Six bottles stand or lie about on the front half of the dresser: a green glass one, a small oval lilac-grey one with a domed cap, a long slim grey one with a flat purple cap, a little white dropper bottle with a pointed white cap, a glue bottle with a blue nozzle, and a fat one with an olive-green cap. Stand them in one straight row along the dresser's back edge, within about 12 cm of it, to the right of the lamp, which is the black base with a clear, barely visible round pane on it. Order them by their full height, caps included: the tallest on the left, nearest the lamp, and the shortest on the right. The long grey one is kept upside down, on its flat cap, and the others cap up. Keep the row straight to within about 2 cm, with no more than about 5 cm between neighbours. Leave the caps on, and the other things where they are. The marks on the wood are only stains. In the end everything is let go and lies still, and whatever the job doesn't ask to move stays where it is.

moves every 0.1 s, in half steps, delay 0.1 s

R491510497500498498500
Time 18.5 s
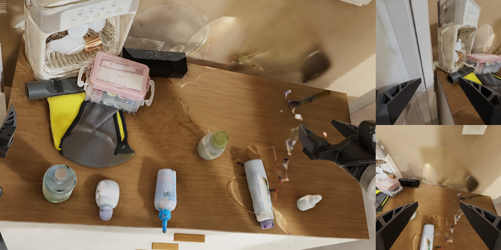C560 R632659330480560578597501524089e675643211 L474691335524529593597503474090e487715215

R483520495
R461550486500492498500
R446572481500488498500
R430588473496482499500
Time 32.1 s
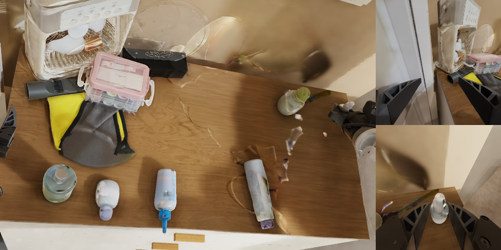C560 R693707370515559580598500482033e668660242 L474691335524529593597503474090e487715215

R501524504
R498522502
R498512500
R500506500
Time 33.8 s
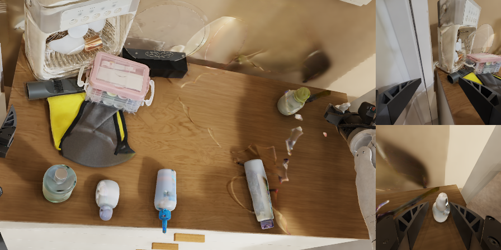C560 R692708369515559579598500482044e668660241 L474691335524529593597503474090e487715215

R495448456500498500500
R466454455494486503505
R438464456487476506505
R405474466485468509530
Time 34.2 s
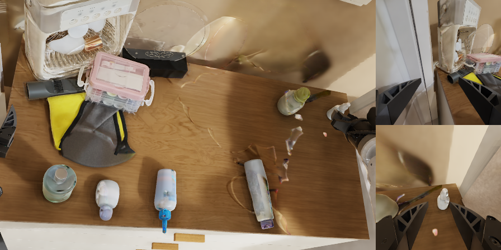C560 R684700360505564577600502491048e672655233 L474691335524529593597503474090e487715215

R387482471485462509528
R376494473487462506530
R376496473489466506516
R371498469491468506508
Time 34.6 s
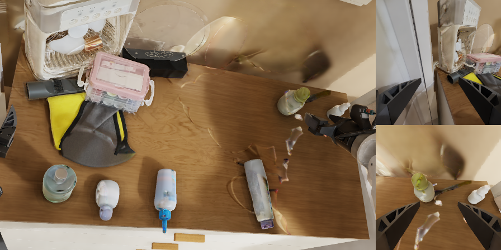C560 R660698354482571568598509517088e672653232 L474691335524529593597503474090e487715215

R373494469494468503500
R370494464496470503500
R372490461498474502500
R375490457498476500500
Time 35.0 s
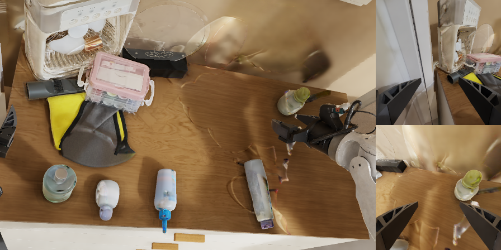C560 R633697347467572561592512537088e672653232 L474691335524529593597503474090e487715215

R376488454498476500500
R374488453500476502500
R374486453502478502500e496492513
R376486452504478499500e495492519
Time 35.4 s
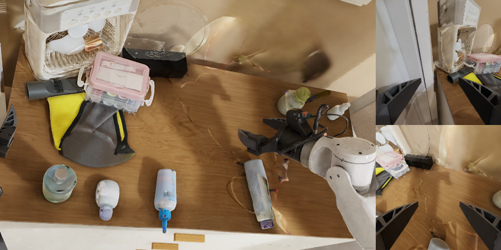C560 R608694337457572555585513550088e672654234 L474691335524529593597503474090e487715215

R376486450504478499500
R375488448504480501500
R375488446504480501500
R374488442504478499500
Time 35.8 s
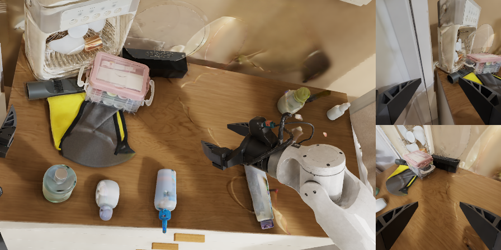C560 R583692327450570550578511562088e669654240 L474691335524529593597503474090e487715215

R374488442506478501500
R376494440508478501500e474498551
R380496438506478501500e469496556
R383500433508478501500
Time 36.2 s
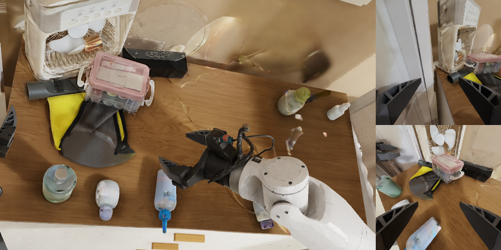C560 R559690316442568546568509573088e664656250 L474691335524529593597503474090e487715215

R383502431509478503500
R382508425509476503500
R384510425511476502500
R388510426511476504500e435514560
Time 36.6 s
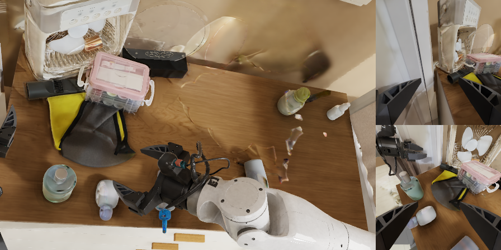C560 R535691303435563542556503583088e654659262 L474691335524529593597503474090e487715215

R390512430511476506500e431514557
R423518463509484503500
R449524488502492502500
R478516504
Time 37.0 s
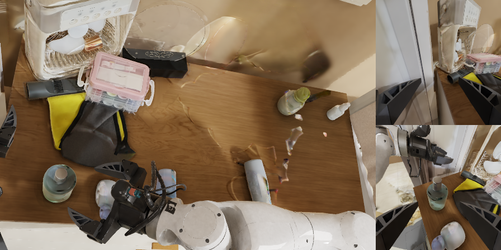C560 R518694295428558538546500589088e644662270 L474691335524529593597503474090e487715215

R494508499
hold
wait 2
R492508503
R483514509
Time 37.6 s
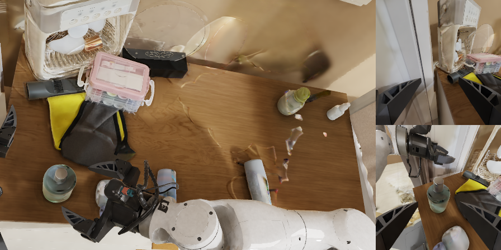C560 R517695295428558537546500589088e641663272 L474691335524529593597503474090e487715215

R470524513
R463532519
R462532517
R466528516
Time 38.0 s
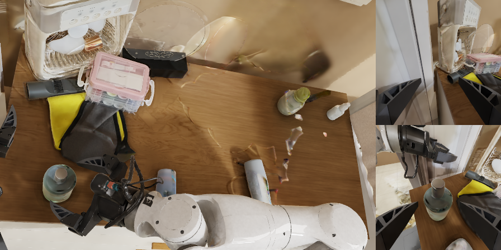C560 R510701299428558537546500589088e635666274 L474691335524529593597503474090e487715215

R474522513
R479520510
R489510504500500498460
R496504501500500498460
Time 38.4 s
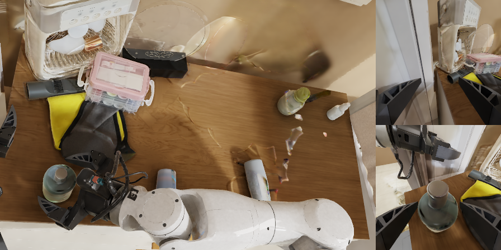C560 R506704301428559537546500589076e631667276 L474691335524529593597503474090e487715215

R500500502500500500460
R500500502500500500460
R500500502500500500460
R502498502500500500460
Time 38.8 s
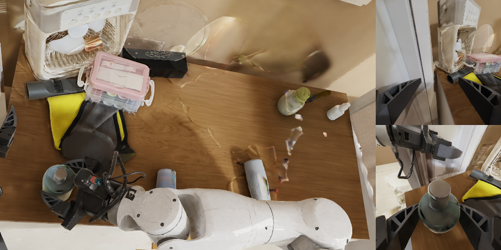C560 R506705301428559537545500589059e631667276 L474691335524529593597503474090e487715215

R502484502
R500468502
R498440502
R496424501
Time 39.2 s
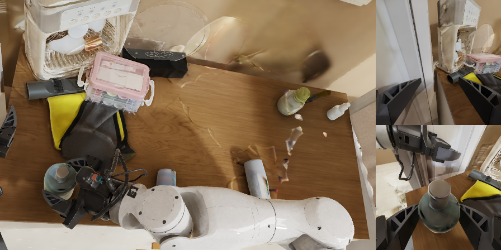C560 R507700301429560536546501589059e631665277 L474691335524529593597503474090e487715215

R494446501
R496478501
R500496498
R498496498
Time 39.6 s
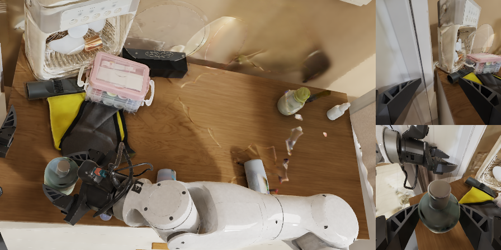C560 R506694301428559536546500589059e630663278 L474691335524529593597503474090e487715215

R498496498
R498496498
R500496498
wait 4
R510492508500504500490
R521484517498506500490
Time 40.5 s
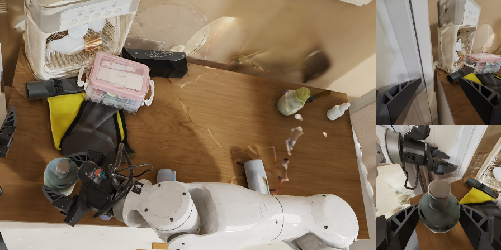C560 R507693301428559537546500589059e632662277 L474691335524529593597503474090e487715215

R557478539496510501490
R587478558496514501490
R604478573498520498490
R608478573497522496490
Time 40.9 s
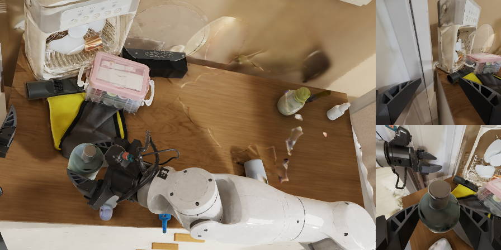C560 R522689311432560542554503584059e642659272 L474691335524529593597503474090e487715215

R610480574497524496490e562462461
R612486574497526496490e558464460
R616496573499526494490
R615504569499526494490
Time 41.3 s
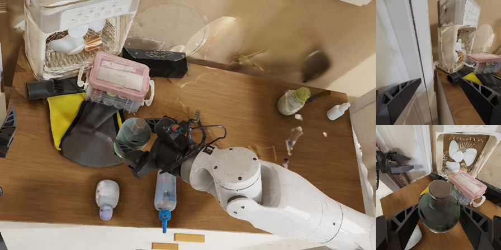C560 R544686326442563552568502573059e653654264 L474691335524529593597503474090e487715215

R615508569499528496490
R617512569499530496490
R617518567499530496490
R617522565501530496490
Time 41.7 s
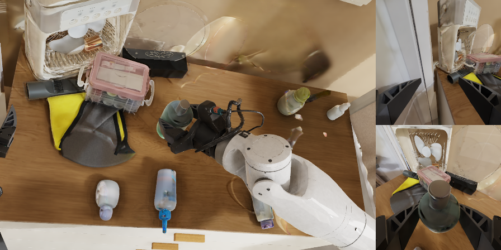C560 R567688340456564563581499558059e660652257 L474691335524529593597503474090e487715215

R616526563501530496490
R618528561501530496490e518492475
R618528561502530498490e514494477
R620526559502530498490
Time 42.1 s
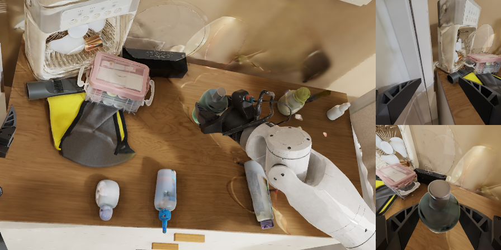C560 R591692353472564572592496540059e664652252 L474691335524529593597503474090e487715215

R619528557502532502490
R619530555502534502490
R614530547503532504490
R604526541503528506490
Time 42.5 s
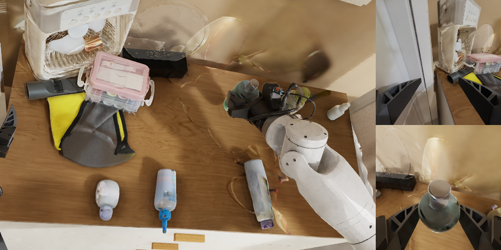C560 R614697364488561578598496518059e665653249 L474691335524529593597503474090e487715215

R584522530503522504490
R567518523503520504490
R549516516501514504490
R541514513500512502490
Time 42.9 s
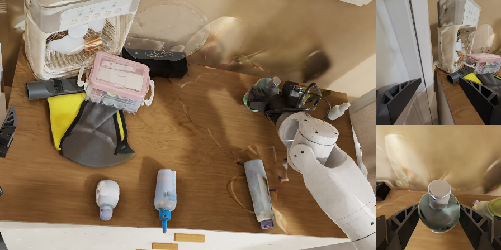C560 R628700370498560580600499504059e665654248 L474691335524529593597503474090e487715215

R524514510502508502490
R509520507
R500522502498502500490
R500522502
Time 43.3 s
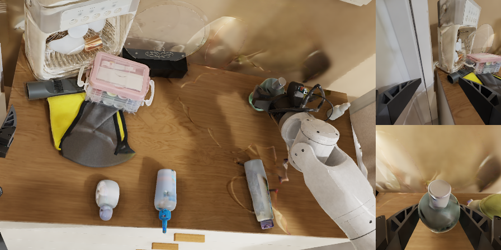C560 R631703371501559581600500500059e665655249 L474691335524529593597503474090e487715215

R500514502
R500508500
hold
hold
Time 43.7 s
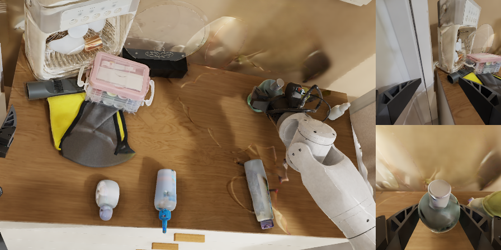C560 R631704371501559581600500499059e665656249 L474691335524529593597503474090e487715215

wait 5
R500500500500500500514
R500500500500500500513
R500500500500500500511
hold
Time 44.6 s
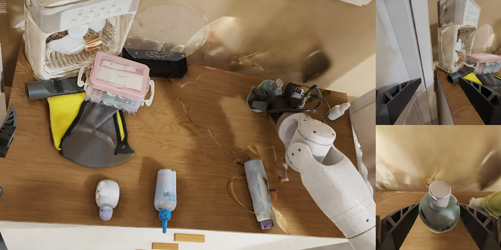C560 R631704372501559581600500499071e665655249 L474691335524529593597503474090e487715215

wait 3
R500488488
R500476478
R502458467
R503452459
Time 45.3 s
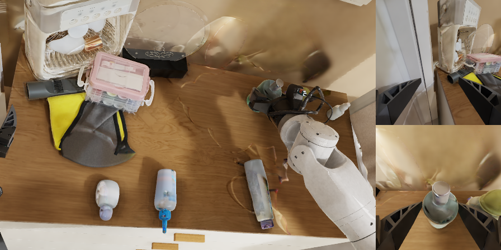C560 R631700367501560580600500500071e667654246 L474691335524529593597503474090e487715215

R483454448498500502500
R465460437494498503500
R431478431488496502505
R414492427484496503505
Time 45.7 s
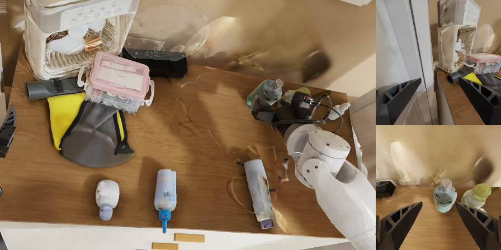C560 R624693355500564577600501499073e669652242 L474691335524529593597503474090e487715215

R401496422485494505505
R405490419487496504500
R408486416486496502500
R408484414488496500500
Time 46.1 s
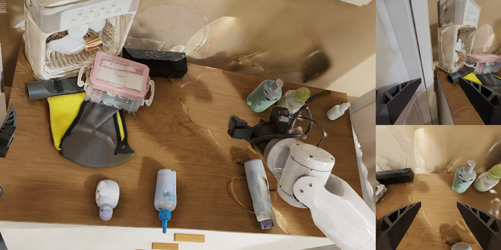C560 R605692338496572569600504501077e668651245 L474691335524529593597503474090e487715215

R410486414488496500500
R409492410488496500500
R413498409488498500500
R413504407486498498500
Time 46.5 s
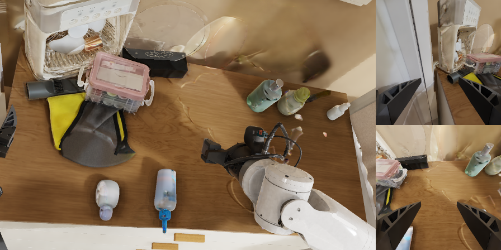C560 R588691320496579561600505500077e662648253 L474691335524529593597503474090e487715215

R417512409485500496500
R419518408485500496500e442414563
R430520413485502493500
R435518418484502491500
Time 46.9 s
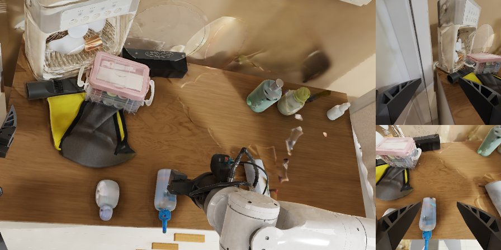C560 R571694301498586552600504497077e652638265 L474691335524529593597503474090e487715215

R461520452490500492500e439436533
R488520488497498494500e469458511
R502514500
R502506500
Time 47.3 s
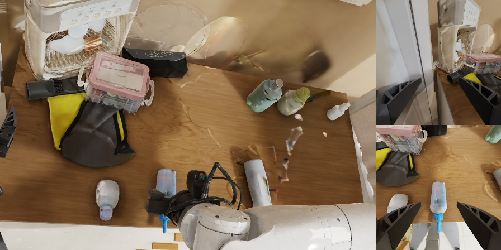C560 R566697295501588548600500497077e643628270 L474691335524529593597503474090e487715215

hold
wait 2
R500508502
R501514504
R502536512e490486502
